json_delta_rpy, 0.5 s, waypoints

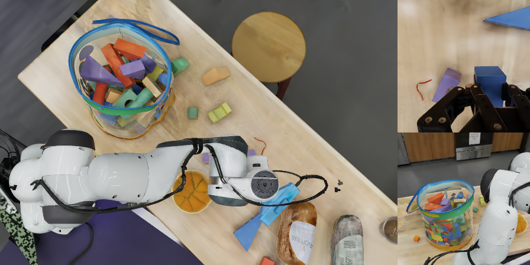R 523 337 92, 0 2 -100, -19 -98 -2, 31. Camera 421 216 1436, -10 14 -99, 85 53 -1

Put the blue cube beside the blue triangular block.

{"arm": {"position": {"x": 17.5, "y": -71.2, "z": -16.8}, "rotation": {"roll": -1.6, "pitch": 0.2, "yaw": -7.5}, "grip": 0.00}}
